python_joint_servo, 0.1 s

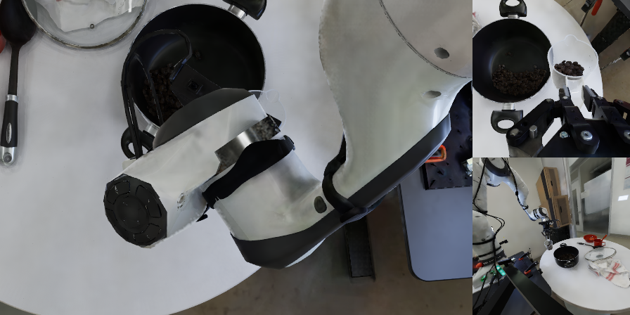R joints 13 21 2 -126 -19 122 -23, 444 57 243, -31 -35 -89, -78 63 2, 25. Camera 459 232 1080, -2 -18 -98, -100 9 0
arm.servo_j([0.219, 0.369, 0.031, -2.200, -0.324, 2.136, -0.402])
arm.gripper.move(0.025)

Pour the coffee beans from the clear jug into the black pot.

arm.servo_j([0.133, 0.177, 0.042, -2.423, -0.305, 2.408, -0.623])
arm.gripper.move(0.000)
